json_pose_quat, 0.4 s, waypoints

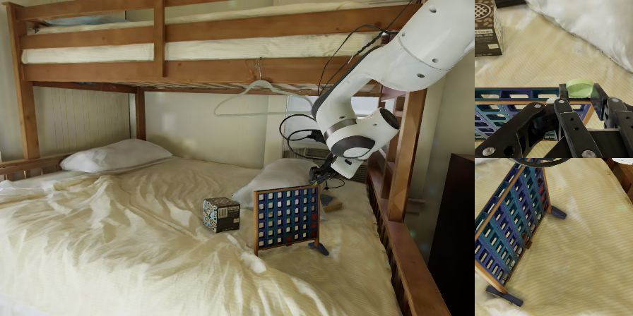R 641 -232 355, 68 -26 -69, -35 -94 1, 30. Camera 193 593 609, 70 -68 -20, -69 -72 4
{"arm": {"position": [0.641, -0.232, 0.355], "rotation": [0.073, 0.905, -0.163, 0.386], "gripper": 0.030}}

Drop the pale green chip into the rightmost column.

{"arm": {"position": [0.643, -0.234, 0.355], "rotation": [0.076, 0.904, -0.162, 0.387], "gripper": 0.000}}
